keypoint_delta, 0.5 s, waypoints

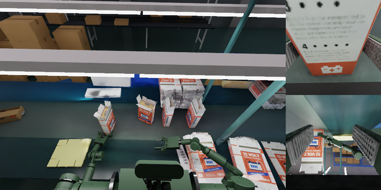R 130 1142 482, -85 51 13, -15 0 -99, 63. L -342 1248 681, 17 41 90, 98 0 -19, 83. Camera 1292, 1 72 69, 100 -1 0

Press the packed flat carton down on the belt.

R500500500501500504499500496 L500500500480500504519500496
